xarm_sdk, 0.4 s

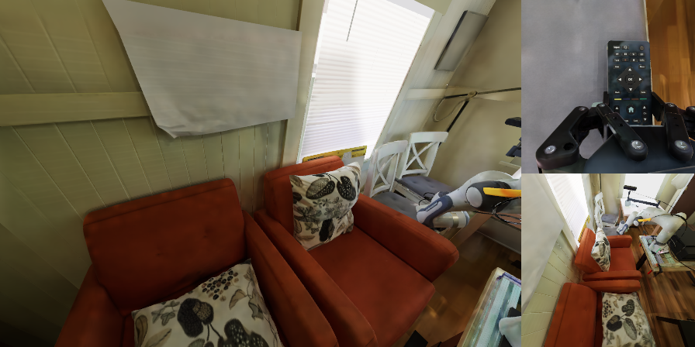R 329 -672 -265, -2 -44 -90, -100 5 0, 55. Camera 256 663 548, 73 -45 -52, -50 -86 3
arm.set_servo_cartesian([328.7, -672.0, -265.5, 179.8, -25.8, -92.8])
arm.set_gripper_position(535)

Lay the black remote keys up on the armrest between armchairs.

arm.set_servo_cartesian([338.1, -667.8, -207.0, 180.1, -26.0, -92.3])
arm.set_gripper_position(150)
